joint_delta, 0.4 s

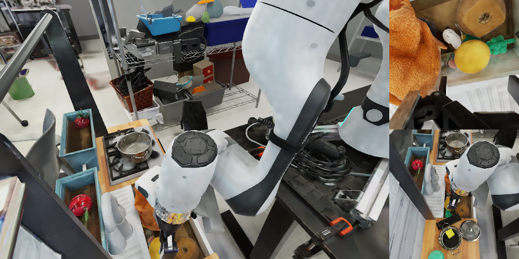R joints 3 57 -7 -106 -20 173 33, 645 -35 56, 20 -14 -97, 25 97 -9, 78. Camera 659 205 589, -31 -72 -62, -92 40 0

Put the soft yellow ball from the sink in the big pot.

R507606487592502519509499
